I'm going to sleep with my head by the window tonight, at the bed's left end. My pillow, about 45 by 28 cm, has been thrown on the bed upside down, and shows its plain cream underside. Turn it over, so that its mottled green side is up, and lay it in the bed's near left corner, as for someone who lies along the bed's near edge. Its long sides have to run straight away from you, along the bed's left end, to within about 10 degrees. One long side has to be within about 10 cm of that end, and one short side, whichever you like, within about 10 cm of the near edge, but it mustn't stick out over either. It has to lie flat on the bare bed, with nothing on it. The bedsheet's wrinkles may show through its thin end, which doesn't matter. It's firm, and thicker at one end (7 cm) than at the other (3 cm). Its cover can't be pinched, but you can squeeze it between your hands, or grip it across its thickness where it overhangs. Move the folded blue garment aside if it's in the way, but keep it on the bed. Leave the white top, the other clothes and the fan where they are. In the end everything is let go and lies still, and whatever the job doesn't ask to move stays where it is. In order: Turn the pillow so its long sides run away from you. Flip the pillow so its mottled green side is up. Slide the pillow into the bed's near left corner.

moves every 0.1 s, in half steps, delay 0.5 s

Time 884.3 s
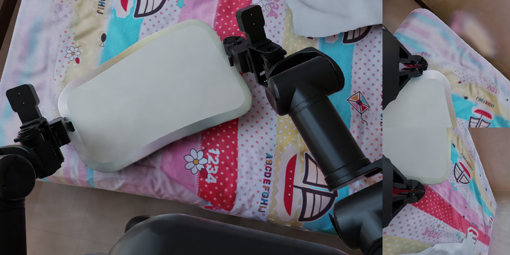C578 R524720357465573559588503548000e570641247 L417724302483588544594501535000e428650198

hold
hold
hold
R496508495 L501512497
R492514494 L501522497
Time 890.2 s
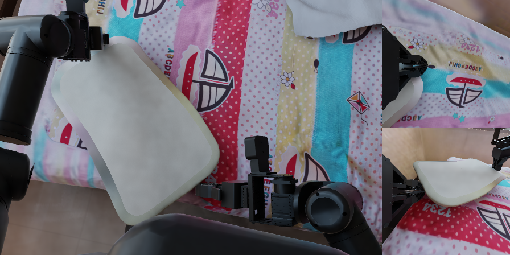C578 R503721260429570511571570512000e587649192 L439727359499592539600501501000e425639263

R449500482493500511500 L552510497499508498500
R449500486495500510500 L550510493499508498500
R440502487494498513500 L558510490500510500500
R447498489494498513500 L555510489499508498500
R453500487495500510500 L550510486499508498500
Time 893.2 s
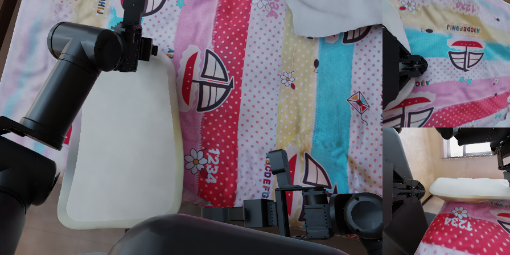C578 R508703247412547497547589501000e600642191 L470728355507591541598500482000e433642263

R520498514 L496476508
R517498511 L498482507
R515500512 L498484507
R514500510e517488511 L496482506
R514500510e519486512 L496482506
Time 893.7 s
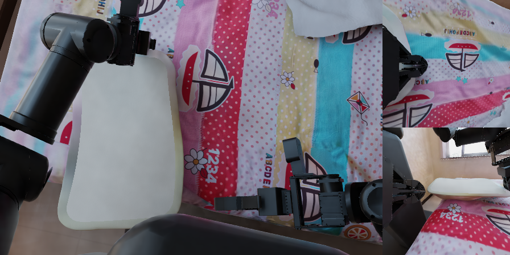C578 R514701252412547497547588501000e603640194 L469722356507591541598500482000e430640264

R515502507 L498484507
R508502506 L498488505
R505502502 L499492504
R504502501 L499494504
R504502501 L499496504
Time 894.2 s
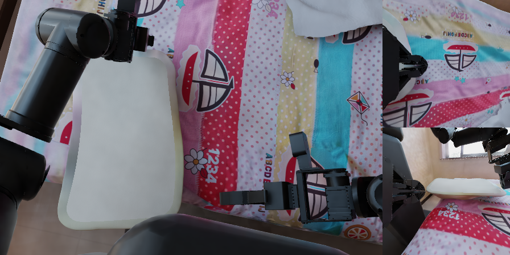C578 R517701255412547497547588501000e605639197 L468719357507591541598500482000e430640264

R504502501 L499496504
R504502499 L499496504
L499496503
hold
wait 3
R524490515503506497515 L482490479502496495514
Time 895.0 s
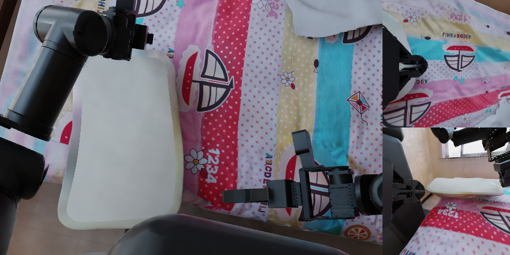C578 R518701256412547497547588501000e607638198 L468717357507591541598500482000e429640264

R550480529504510494515 L466480457505492490506
R564476537508510493513 L452480443504492488505
R538484523505506496505 L474490462501496491500
R534482520505506496516 L473488465502494493500
R547478526504508494516 L469478454504492488505
R561476536507510491512 L452478443504492488505
R536484523505506496505 L470490464502496493500
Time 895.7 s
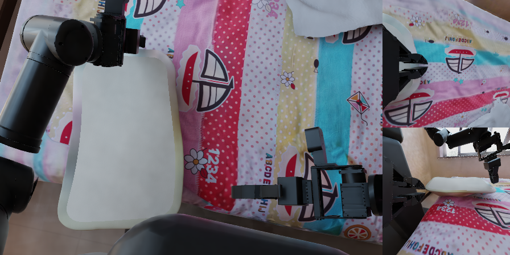C578 R525698259413549502549587501011e610635197 L464714352510589544599496486006e424642257

R535484522505508496519 L473490465504494492500
R547480530507510495518 L469480454504492488500
R561476540508512493514 L453480440504492486500
R534484524505508496505 L472490463503496490500e487502445
R534486524506510494525 L473494461504494492509e492502441
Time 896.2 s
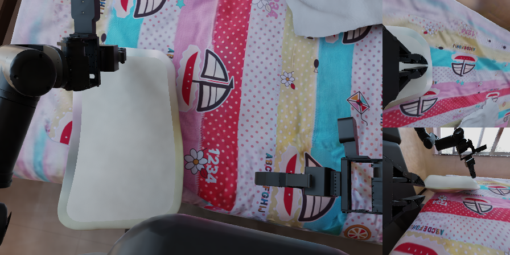C578 R537693266416554510554584502028e616629195 L456709342516587547599487491006e413645242

R545482533508512493524 L475488447505490485509
R560478543510514492519 L462490435505490483507
R556478544510516492531 L463494430503490484510
R556478544510518492526 L465496430505488483508
R555478542512516492519 L467498429505488483506
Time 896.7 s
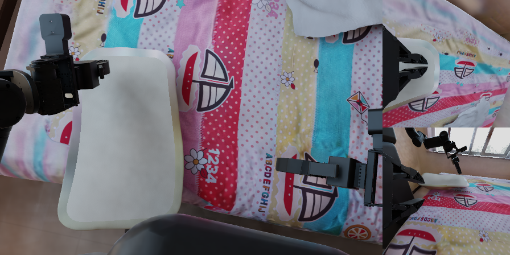C578 R548689273420556519558582501049e619624193 L448705332521584551598479495007e406644227

R534486524507508495508 L477502453501492491500
R509494507 L478500455503492490509
L476494445507490483508
L467502425504488482507
L477502453501492491500
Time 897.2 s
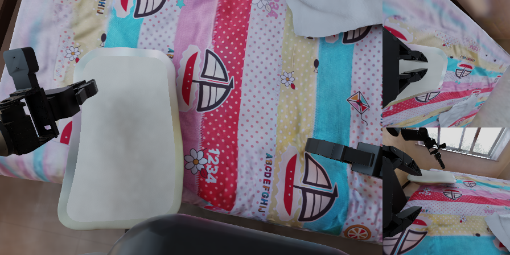C578 R562684283428560535563577499090e622620190 L441702317528577557593464502020e403640206

L478502455501492491509e520482448
L474494445507490483508e528472435
L466500427504488482506
L475502454501492491500
L478502455503492490509
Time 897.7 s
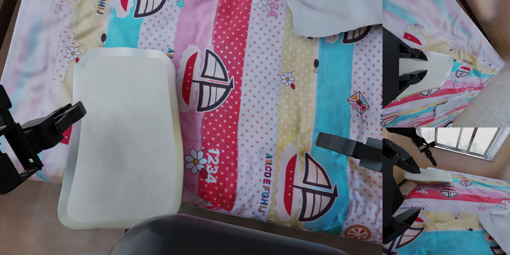C578 R564683285429560538564576500094e622619190 L435701304533571563588453507028e404634187

L476496445507490485508
L466504427502488482506
L475504454500492489500e494460472
L480504454503492490509e495460474
L484504438505490483509
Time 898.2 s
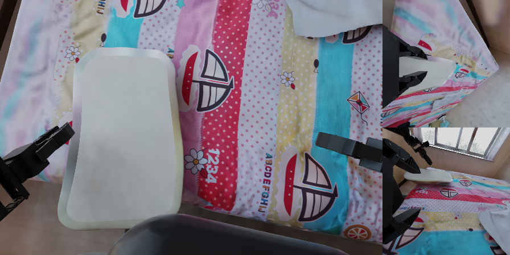C578 R564683285429560538564577500094e622619190 L429700292537564568581442511036e409627174

L479510423502486482507
L483510423504486482516
L490512423506488481514e506460475
L494516422503488480511e496460482
L499520420502488480517
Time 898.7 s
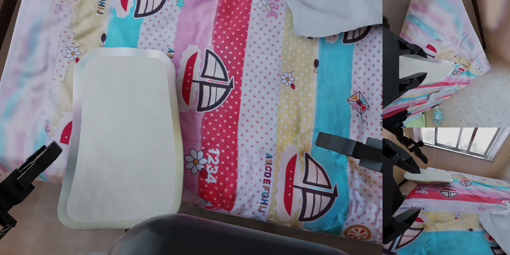C578 R564683285429560538564577500094e622619190 L424698280539554574571431513046e411618165

L502518421503486480514
L504518422505486479510e507482489
L500514451502492489500e483480500
L507518447500494487514
L510514439506490481513
